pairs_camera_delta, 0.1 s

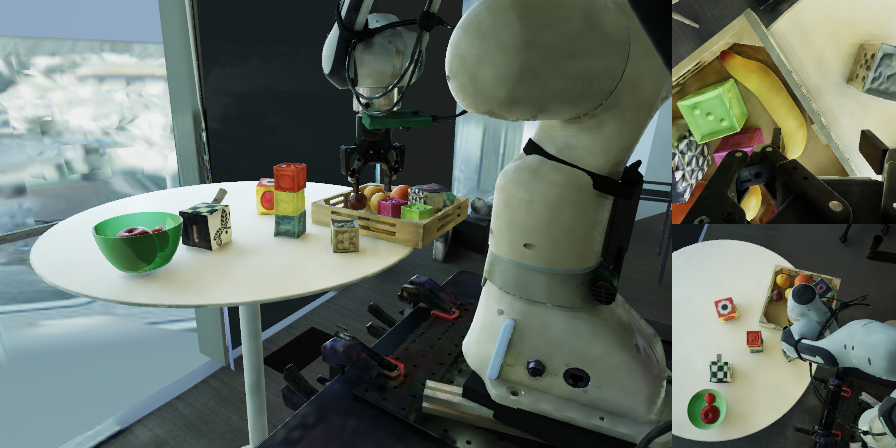R 77 -74 927, -2 94 33, -94 10 -33, 70. Camera 325, 0 -95 -31

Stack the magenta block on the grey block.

position x=+41 y=-6 z=+61 rotation rx=-1.5 ry=-7.1 rz=-3.4 grip=-1
